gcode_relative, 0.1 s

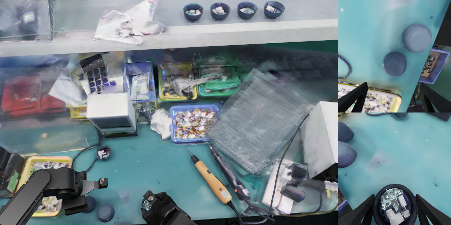R 314 68 37, 54 54 -65, 71 -71 0, 61. L 336 291 95, 0 0 -100, -99 -17 0, 78. Camera 111 13 940, 54 -4 -84, -7 -100 0

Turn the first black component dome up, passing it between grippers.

T1 G91 G1 X0.6 Y-0.1 Z-0.3 A0.1 B0.3 C0.0 S47.0
T2 G91 G1 X0.0 Y0.0 Z0.0 A0.0 B0.0 C0.0 S78.5
